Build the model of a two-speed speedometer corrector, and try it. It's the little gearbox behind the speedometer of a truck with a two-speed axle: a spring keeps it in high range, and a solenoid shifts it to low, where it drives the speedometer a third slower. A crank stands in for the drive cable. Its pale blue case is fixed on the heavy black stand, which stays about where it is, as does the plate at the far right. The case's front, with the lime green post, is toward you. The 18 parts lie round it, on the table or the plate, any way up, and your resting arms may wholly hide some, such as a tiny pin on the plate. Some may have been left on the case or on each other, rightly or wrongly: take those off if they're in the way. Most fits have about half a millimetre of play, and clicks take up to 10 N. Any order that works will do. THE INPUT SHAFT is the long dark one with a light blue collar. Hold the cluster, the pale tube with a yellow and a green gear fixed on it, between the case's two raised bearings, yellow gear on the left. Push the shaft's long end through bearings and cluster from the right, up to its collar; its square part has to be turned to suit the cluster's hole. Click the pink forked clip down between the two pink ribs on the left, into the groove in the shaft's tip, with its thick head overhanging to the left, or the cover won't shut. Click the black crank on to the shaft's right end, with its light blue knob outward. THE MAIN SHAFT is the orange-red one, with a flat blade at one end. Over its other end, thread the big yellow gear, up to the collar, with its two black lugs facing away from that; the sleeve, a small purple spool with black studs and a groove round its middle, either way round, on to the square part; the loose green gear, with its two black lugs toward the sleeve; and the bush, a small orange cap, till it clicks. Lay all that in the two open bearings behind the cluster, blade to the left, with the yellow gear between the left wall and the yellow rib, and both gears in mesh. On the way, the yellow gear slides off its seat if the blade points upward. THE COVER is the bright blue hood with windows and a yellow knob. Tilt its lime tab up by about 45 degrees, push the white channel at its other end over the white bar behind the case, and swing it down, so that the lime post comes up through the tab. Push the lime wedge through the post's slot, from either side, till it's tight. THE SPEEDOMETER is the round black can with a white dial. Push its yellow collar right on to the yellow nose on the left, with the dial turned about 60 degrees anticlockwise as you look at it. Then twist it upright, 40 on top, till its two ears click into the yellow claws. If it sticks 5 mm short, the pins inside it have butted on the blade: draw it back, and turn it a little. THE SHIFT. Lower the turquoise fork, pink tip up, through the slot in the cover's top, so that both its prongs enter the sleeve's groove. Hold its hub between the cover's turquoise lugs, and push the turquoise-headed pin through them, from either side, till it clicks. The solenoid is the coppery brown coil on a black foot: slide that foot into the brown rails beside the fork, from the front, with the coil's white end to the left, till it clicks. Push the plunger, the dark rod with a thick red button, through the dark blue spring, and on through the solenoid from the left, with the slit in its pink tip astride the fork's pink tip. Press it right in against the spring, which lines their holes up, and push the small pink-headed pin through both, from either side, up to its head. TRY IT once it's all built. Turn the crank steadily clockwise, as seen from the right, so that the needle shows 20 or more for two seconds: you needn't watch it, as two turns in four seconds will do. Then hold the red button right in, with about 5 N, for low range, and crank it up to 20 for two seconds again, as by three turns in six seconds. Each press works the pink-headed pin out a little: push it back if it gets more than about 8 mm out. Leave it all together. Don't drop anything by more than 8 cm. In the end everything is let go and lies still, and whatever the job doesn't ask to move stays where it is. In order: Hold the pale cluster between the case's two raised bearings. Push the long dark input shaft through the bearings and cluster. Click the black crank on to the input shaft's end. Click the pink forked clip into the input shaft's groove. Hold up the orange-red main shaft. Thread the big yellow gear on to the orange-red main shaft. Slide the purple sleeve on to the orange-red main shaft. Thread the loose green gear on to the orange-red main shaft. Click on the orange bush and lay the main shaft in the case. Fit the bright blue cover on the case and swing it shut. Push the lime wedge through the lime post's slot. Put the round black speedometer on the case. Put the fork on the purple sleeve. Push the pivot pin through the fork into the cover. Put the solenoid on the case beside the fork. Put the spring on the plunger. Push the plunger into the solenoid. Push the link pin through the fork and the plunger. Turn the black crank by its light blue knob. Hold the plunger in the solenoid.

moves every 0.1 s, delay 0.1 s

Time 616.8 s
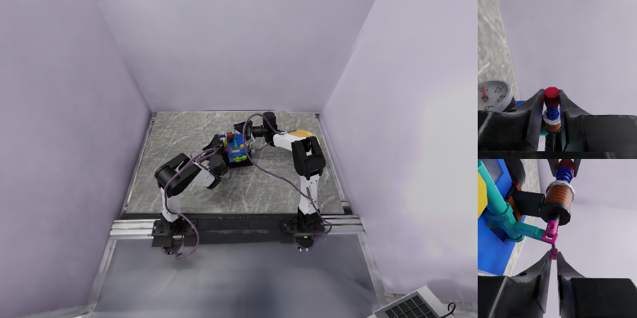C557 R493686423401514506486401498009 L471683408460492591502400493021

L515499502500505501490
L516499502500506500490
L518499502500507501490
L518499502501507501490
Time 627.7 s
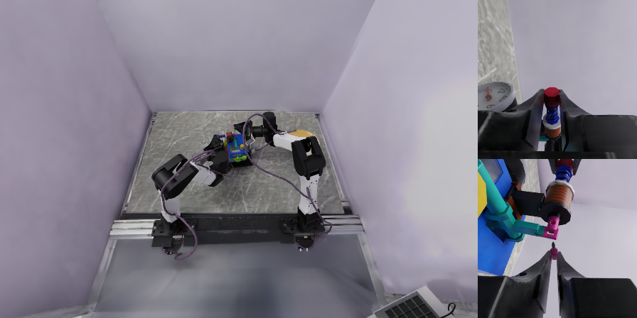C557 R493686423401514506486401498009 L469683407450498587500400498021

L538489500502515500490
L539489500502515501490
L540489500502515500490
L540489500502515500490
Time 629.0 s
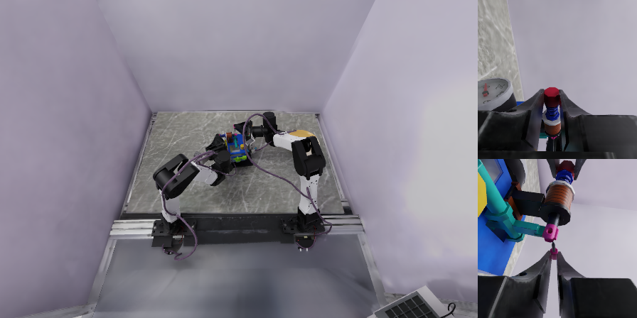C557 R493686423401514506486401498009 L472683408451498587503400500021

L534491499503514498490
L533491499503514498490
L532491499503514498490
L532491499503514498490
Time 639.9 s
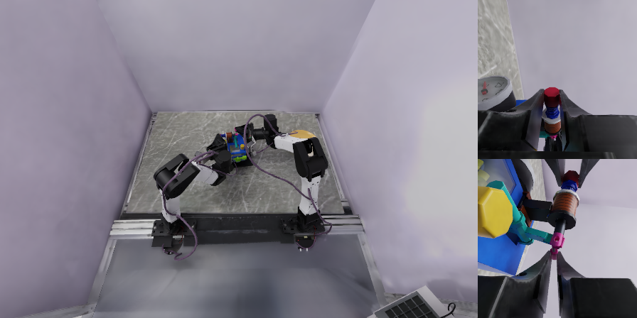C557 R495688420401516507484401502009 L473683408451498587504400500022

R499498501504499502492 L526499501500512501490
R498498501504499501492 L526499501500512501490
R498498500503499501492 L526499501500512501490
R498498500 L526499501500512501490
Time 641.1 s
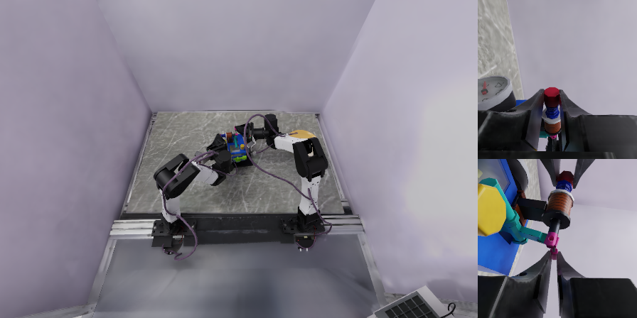C557 R495686420401513507486401497009 L473683408451498587504400500022

R500504500 L526499501500512502490
R500504499 L526499501500512501490
R500503499 L526499501500512501490
R500503497 L526499501500512501490
R500503496 L526499501500512501490
R500503495 L526499501500512501490
R500503494 L526499501500512501490
R500503493 L526499501500512501490
R500502493 L526499501500512501490
R501503493 L526499501500512501490
R501503493 L526498501500512501490
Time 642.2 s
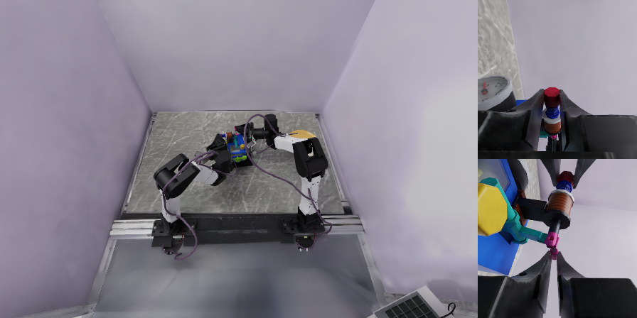C557 R495686420401513507487401496009 L473683408451498587504400500022

R500503493 L526499501500512501490
R500503494 L526499501500512501490
R500502495 L526499501500512501490
R500501497 L526499501500512501490
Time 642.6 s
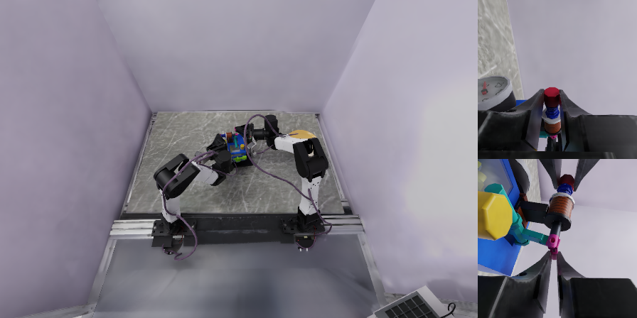C557 R495686419401513506486401497009 L473683408451498587504400500022

L526499501500512501490
L526499501500512501490
L526499501500512501490
L526499501500512501490
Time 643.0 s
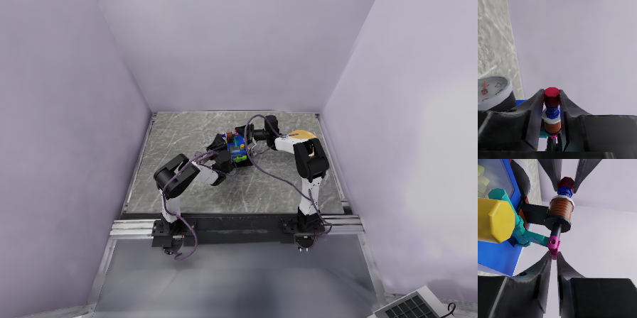C557 R495686418401514507486401497009 L473683408451498587504400500022

R500501499 L526499501500512501490
R500501498 L526499501500512501490
R500501496 L526499501500512501490
R500500495 L526498501500512501490
R500500495 L526499501500512501490
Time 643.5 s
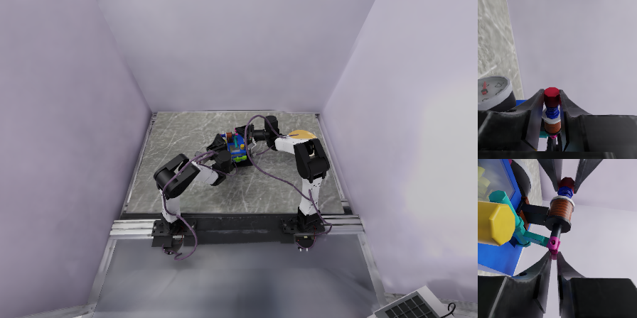C557 R495686417401514508485401498009 L473683408451498587504400500022

R500500495 L526499501500512501490
R500500494 L526499501500512501490
R500500494 L526499501500512501490
R500500495 L526499501500512501490
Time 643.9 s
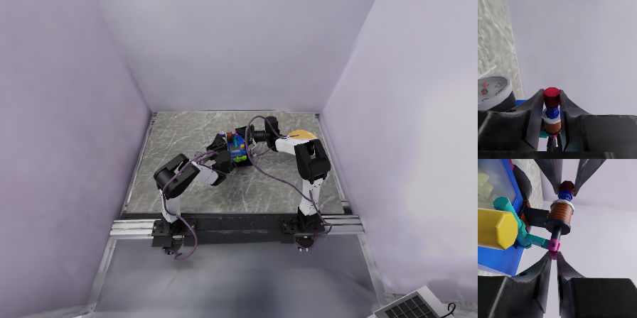C557 R496686416401515508485401498009 L473683408451498587504400500022

R500499498 L526499501500512501490
L526499501500512501490
L526499501500512501490
L526499501500512501490
L526499501500512501490
L526499501500512501490
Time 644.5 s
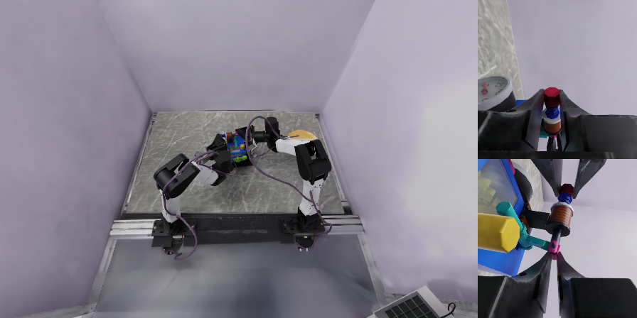C557 R496686415401515508485401499009 L473683408451498587504400500022

L526499501500512501490
R499499499 L526499501500512501490
R499499498 L526499501500512501490
R500500497 L526499501500512501490
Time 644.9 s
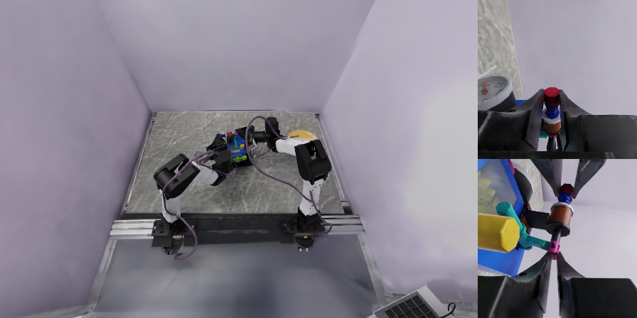C557 R496686415401514508485401499009 L473683408451498587504400500022

R500500497 L526499501500512501490
R500500496 L526499501500512501490
R500500495 L526499501500512501490
R500500496 L526499501500512501490
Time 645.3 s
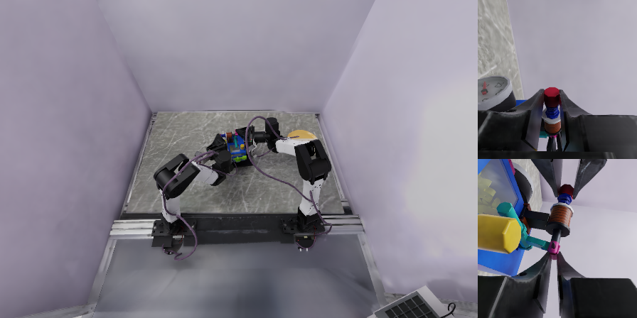C557 R496686415401514508486401497009 L473683408451498587504400500022

R500500496 L526499501500512501490
R500500496 L526499501500512501490
R500500496 L526499501500512501490
R500500496 L526498501500512501490
R500500496 L526499501500512501490
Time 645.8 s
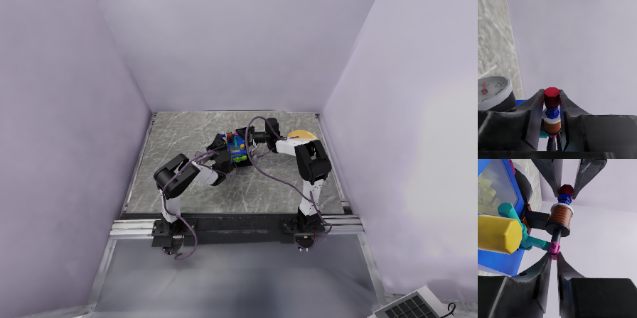C557 R496686415401514509486401497009 L473683408451498587504400500022

R500500497 L526499501500512501490
R500500496 L526499501500512501490
R500500497 L526499501500512501490
R500500498499498500514 L526499501500512501490
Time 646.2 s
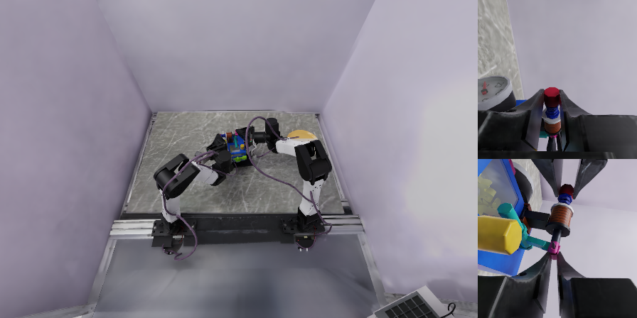C557 R496686415401514509486401497009 L473683408451498587504400500022

R499500500499498500509 L526499501500512501490
R499499501499498500508 L526499501500512501490
R501502506 L526499501500512501490
R500501509 L526499501500512501490
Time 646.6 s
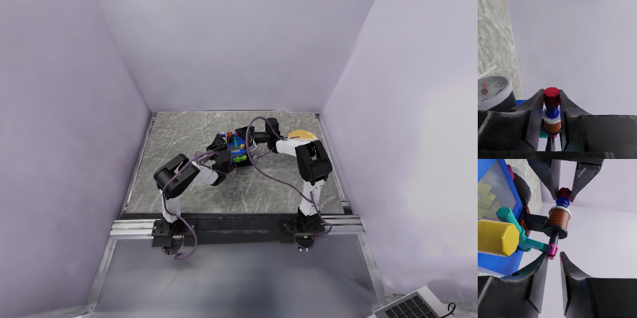C557 R496686414401514507486401498018 L473683408451498587504400500022

R500501511 L526499501500512501490
R500501513 L526499501500512501490
R500501514 L526498501500512501490
R500501513 L526499501500512501490
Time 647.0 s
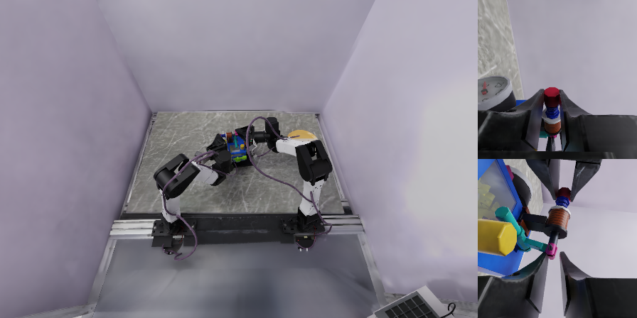C557 R496686414401515507485401500018 L473683408451498587504400500022

R500501513 L526499501500512501490
R500501513503500501500 L526499501500512501490
R500501513503501501500 L526499501500512501490
R500501513503501501500 L526499501500512501490
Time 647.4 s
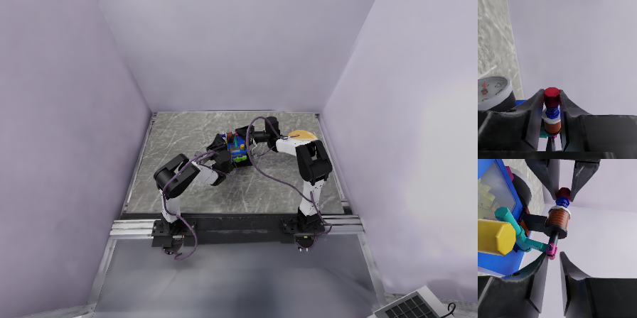C557 R495686414401515505485401501018 L473683408451498587504400500022

R500501513504501501500 L526499501500512501490
R501501511504502501500 L526498501500512501490
R502501507503502500500 L526499501500512501490
R502502504 L526498501500512501490
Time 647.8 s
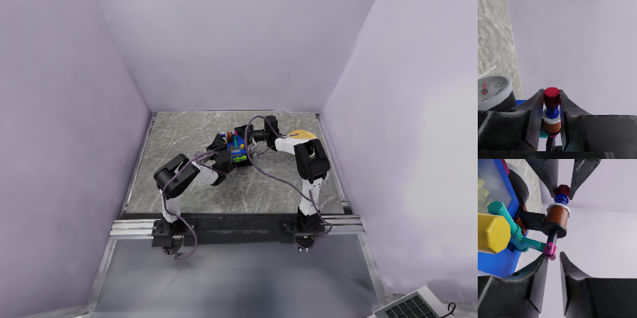C557 R494685416401513505487401498018 L473683408451498587504400500022

R502502503 L526499501500512501490
R502503503 L526499501500512501490
R502503502 L526499501500512501490
R502503502 L526499501500512501490
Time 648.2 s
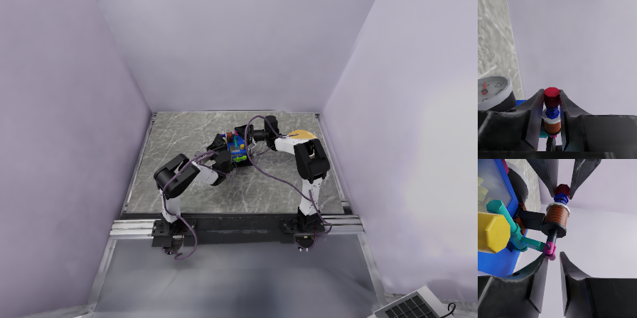C557 R494685416401513505487401497018 L473683408451498587504400500022

R502503502 L526499501500512501490
R502503502 L526499501500512501490
R501503502 L526499501500512501490
R501502501 L526499501500512502490
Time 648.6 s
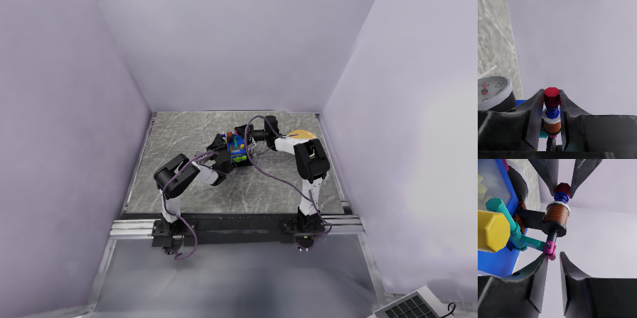C557 R494685417401513506486401496018 L473683408451498587504400500022

R501503500 L526499501500512501490
R501503500 L526499501500512501490
R501503499 L526499501500512501490
R501503499 L526499501500512501490
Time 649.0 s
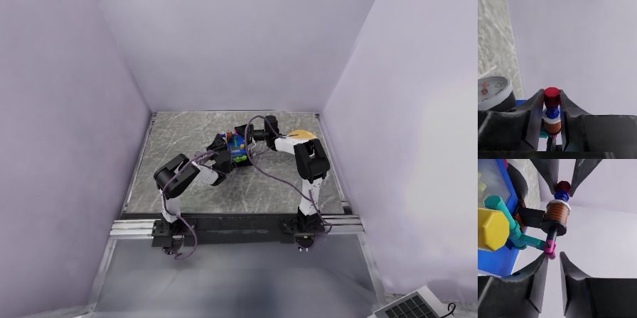C557 R495685417401513507486401496018 L473683408451498587504400500022

R501503499 L526499501500512501490
R500503499 L526499501500512501490
R500502498 L526498501500512501490
R500503498 L526499501500512501490
R500502498 L526499501500512502490
R500503498498499500482 L526499501500512501490
R500502498498499500482 L526499501500512501490
R499500498499499500489 L526499501500512501490
R499498498500499501492 L526499501500512501490
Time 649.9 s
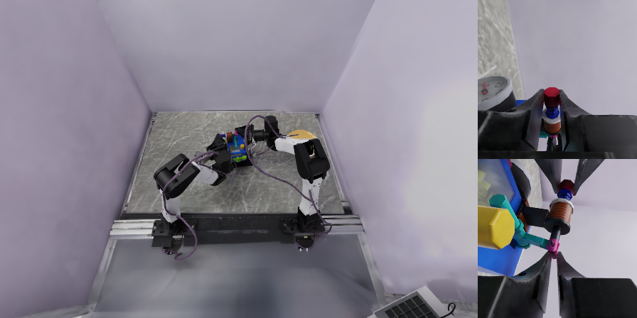C557 R495686417401514507486401498009 L473683408451498587504400500022

R499498498500499501492 L526499501500512501490
R499498498500499501492 L526499501500512501490
R499499498 L526499501500512501490
R499499498 L526499501500512501490
R499499498 L526499501500512501490
R499498499 L526498501500512501490
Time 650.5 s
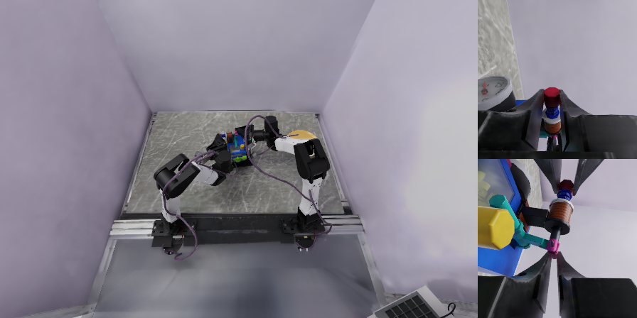C557 R495686417401514507486401498009 L473683408451498587504400500022

R499499499 L526499501500512501490
L526499501500512501490
L526499501500512501490
L526499501500512501490
L526499501500512501490
L526499501500512501490
L526499501500512501490
L526499501500512501490
L526499501500512501490
L526499501500512501490
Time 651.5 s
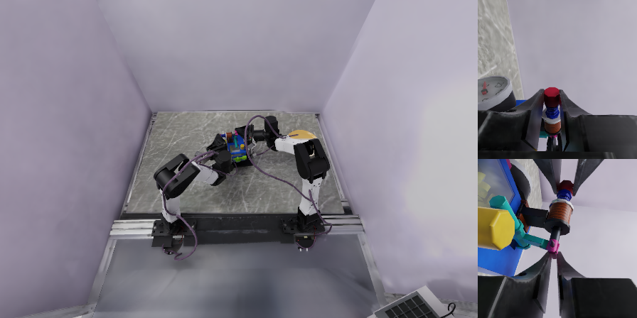C557 R495686417401514507486401498009 L473683408451498587504400500022

R500499499 L526499501500512501490
R500499498 L526499501500512501490
R500499497 L526499501500512501490
R500499496 L526499501500512501490
R500499496 L526499501500512501490
R501499497 L526499501500512501490
R501499498 L526499501500512501490
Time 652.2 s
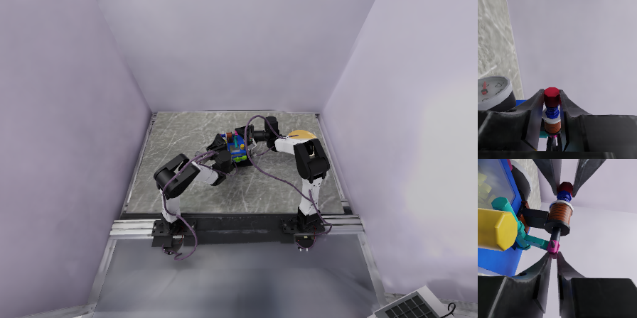C557 R495686416401513506487401497009 L473683408451498587504400500022

R502499498 L526499501500512501490
R501499498 L526499501500512501490
R502499499 L526499501500512501490
R502499499 L526499501500512501490
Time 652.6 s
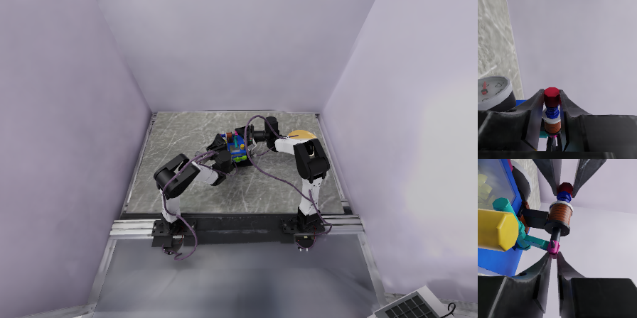C557 R495686416401513506487401497009 L473683408451498587504400500022

R502499499 L526499501500512501490
R501499499 L526499501500512501490
L526499501500512501490
L526499501500512501490
L526499501500512501490
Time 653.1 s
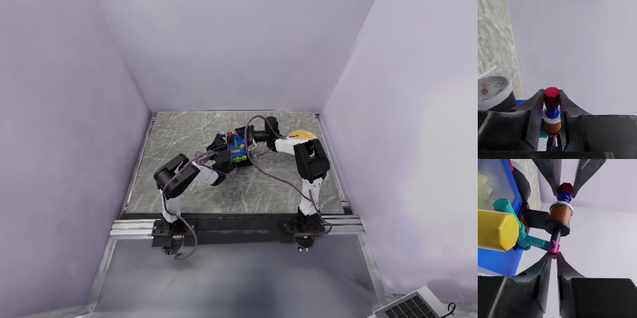C557 R495686416401513507487401497009 L473683408451498587504400500022

L526499501500512501490
L526499501500512501490
L526499501500512501490
L526499501500512501490
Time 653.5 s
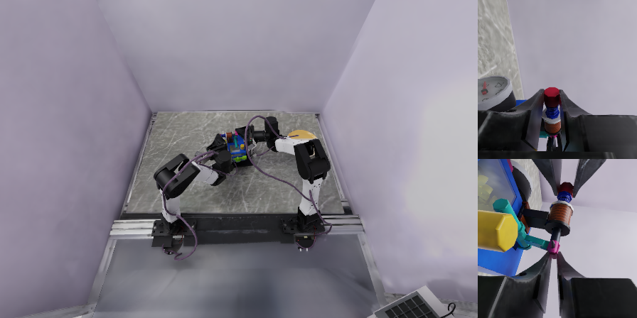C557 R495686416401514507486401498009 L473683408451498587504400500022

R502497505502502500492 L526499501500512501490
R503495511504505499492 L526499501500512501490
R503496510504505499514 L526499501500512501490
R502496509504504499512 L526499501500512501490
R501495509504504500511 L526499501500512501490
R501497509504504500500 L526499501500512501490
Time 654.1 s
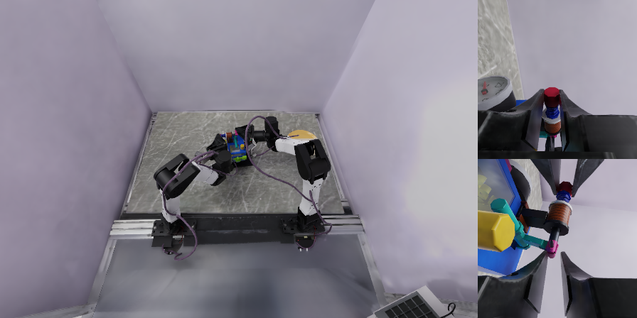C557 R495685416401514508486401498021 L473683408451498587504400500022

R501499509503504500500 L526499501500512501490
R501499509503504500500 L526499501500512501490
R507497510503503500500 L526499501500512501490
R514496509503503500500 L526499501500512501490
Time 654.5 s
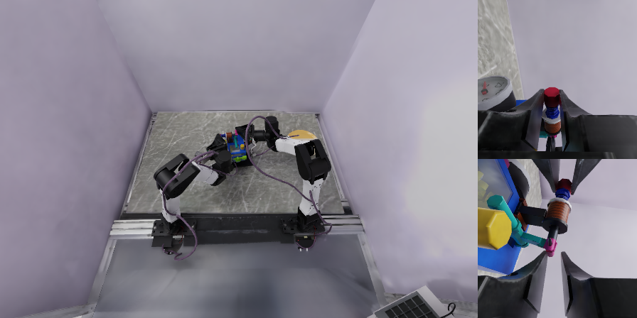C557 R496685417402514510485401497021 L473683408451498587504400500022

R519495508 L526499501500512501490
R522494508 L526499501500512501490
R522493504 L526499501500512501490
R520493500 L526499501500512501490
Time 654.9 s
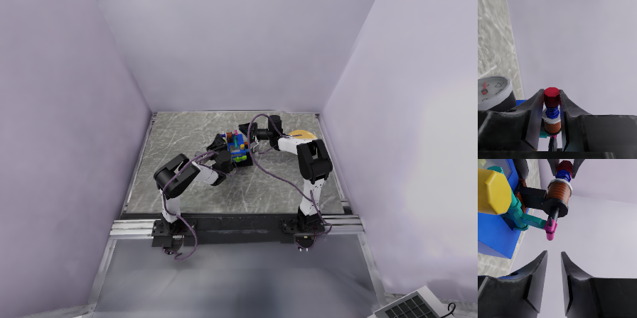C557 R502684421402514515485401495021 L473683408451498587504400500022

R512496497500497500500 L521499501500511501490
R506498496500496500500 L516499501500509501490
R501500495499496500500 L512499500500508501490
R500500496499496500500 L508499500500507501490
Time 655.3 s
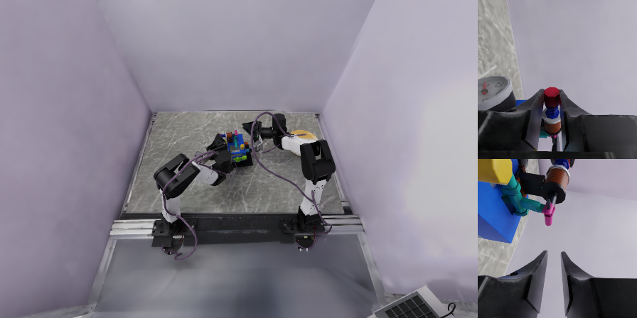C557 R505683421402514515485401495021 L473683408451498587504400500022

R500499497500497500500 L505499499500506501490
R500498497 L501499499500505501490
R500496499 L497500499500504501490
R500496500 L495500498500503501490
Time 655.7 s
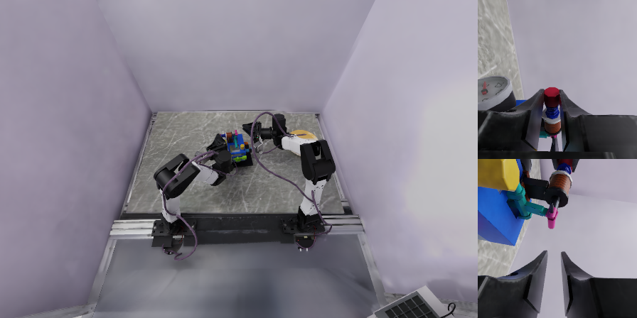C557 R505684420402515512485401496021 L473683408451498587504400500022

R500496501 L493500498
R501497501 L491500498500502501490
L489500498500501501490
L488500498
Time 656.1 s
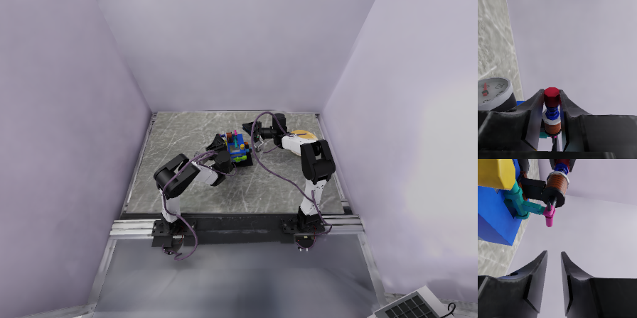C557 R505683420402514512485401495021 L472683408451498587503400499022

L489499498
L490499498
L492499499
L492499499
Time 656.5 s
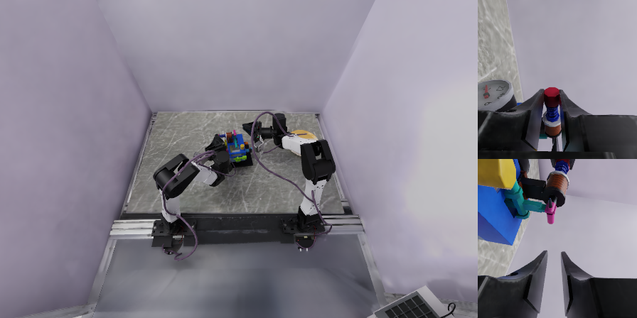C557 R505683420402514512485401495021 L471683408451498587503400499022

L493499499
L493499499
L494499499
L496500499
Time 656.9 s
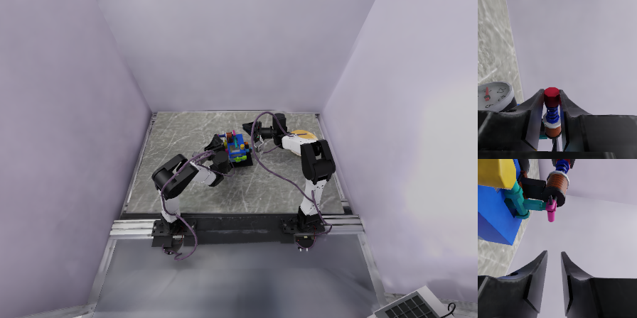C557 R505683420402514512485401495021 L470683407452498588504400499022

hold
hold
hold
hold
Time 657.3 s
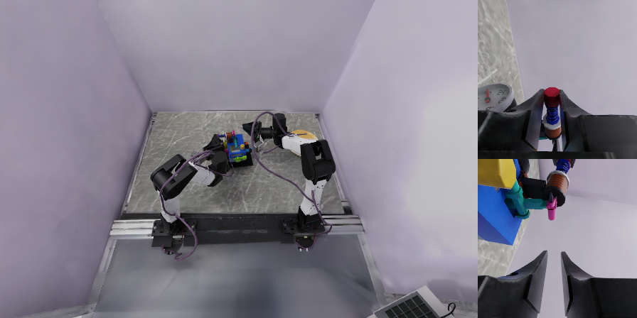C557 R505683420402514512485401495021 L469683407452498588504400499022

L499500499499499500517
L499500499499499500517
L499500499499499500516
L498503499
L497506500499497500500
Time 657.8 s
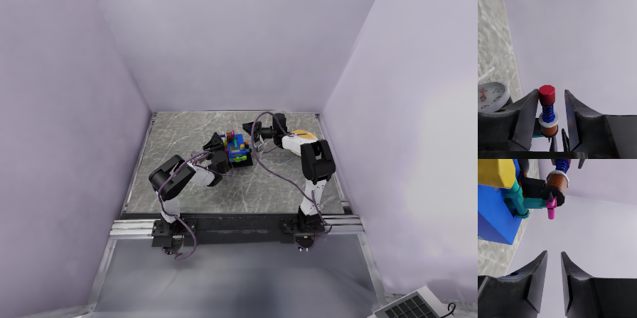C557 R505683420402514512485401495021 L470681407454497589504400499038

L497506500499497500500
L497505500
R512499500498501500500 L498505500
R524499501496502500500 L498505501
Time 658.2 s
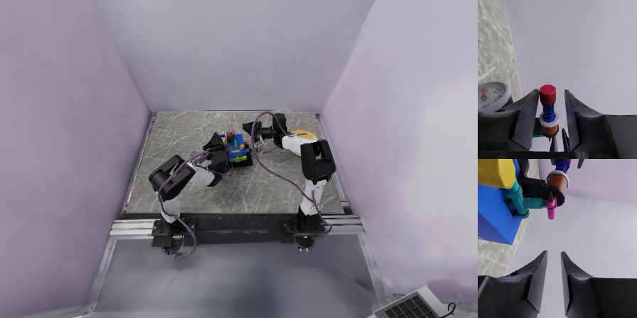C557 R505683420402514512485401495021 L470681407453498588503400499038

R535505494491504500500 L499504501
R539513484487505500500 L500504501
R535522475483505500500 L501503501
R528532468480504500520
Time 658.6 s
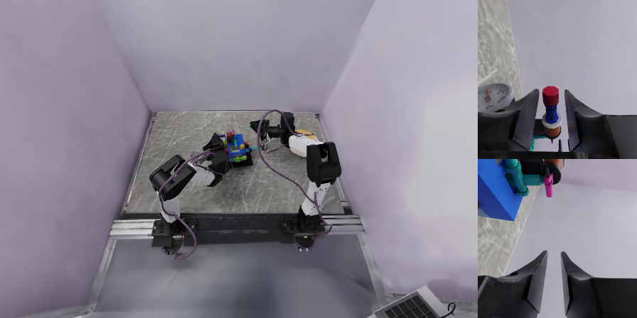C557 R518682419403516520485401502023 L469683407452498588504400500038

R524537467479505501520 L501499501
R523541465479505501515 L501497501
R519544465479506501500 L501497501
R516542467481507502500 L501497501
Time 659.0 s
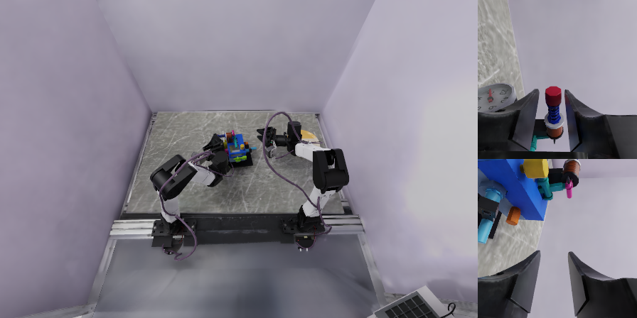C557 R525690410404519522485403519041 L469683407452498588504400500038

R514541469482507502500 L501497501
R509531480487506501500 L501497501
R505530487487507501500 L501497501
R501528491488507501500 L501497501
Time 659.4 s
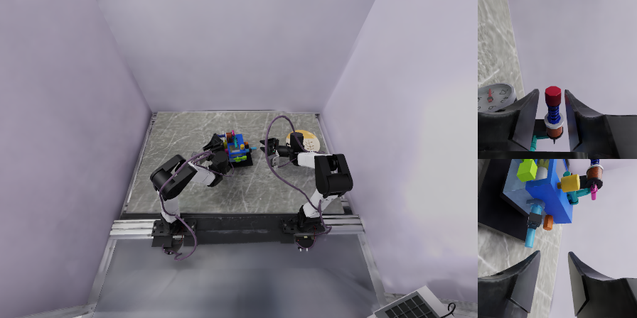C557 R528698403406522525487406532041 L469683407452498588504400500038

R499532489487507501500
R498532490487507501500
R497526493490505501500
R495524497491504501500
